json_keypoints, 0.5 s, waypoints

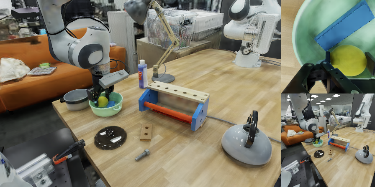R 365 364 30, -5 16 -99, -95 -31 0, 62. Camera 175 -340 446, 44 76 -48, 85 -52 -5
{"arm": {"points": [371.8, 344.8, 148.1, 404.3, 376.9, 29.9, 326.7, 351.7, 29.8]}}

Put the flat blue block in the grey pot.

{"arm": {"points": [372.2, 337.9, 174.8, 412.0, 371.9, 56.5, 319.9, 342.7, 56.5]}}
